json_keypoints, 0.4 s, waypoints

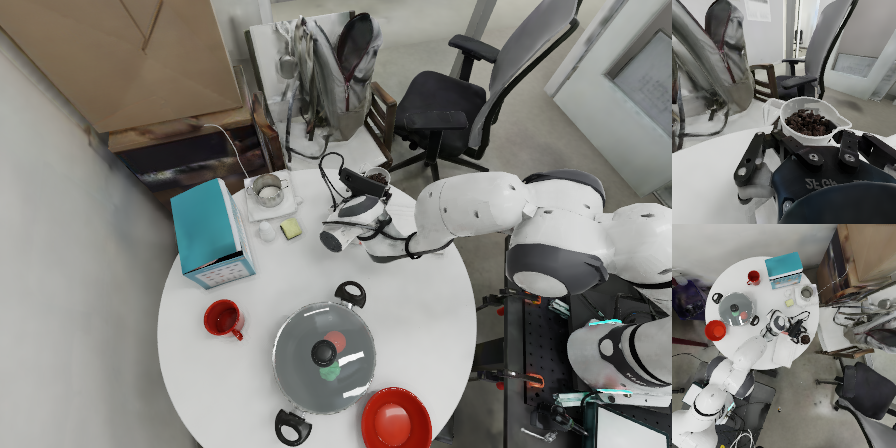R 611 -395 55, -23 -90 -37, -97 24 0, 77. Camera 599 211 903, 11 -44 -89, -97 -25 1
{"arm": {"points": [638.6, -287.3, 99.7, 658.4, -407.1, 54.8, 564.2, -383.4, 55.1]}}

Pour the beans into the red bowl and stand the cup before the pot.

{"arm": {"points": [630.7, -270.1, 187.5, 632.0, -385.1, 142.8, 576.2, -371.4, 143.0]}}
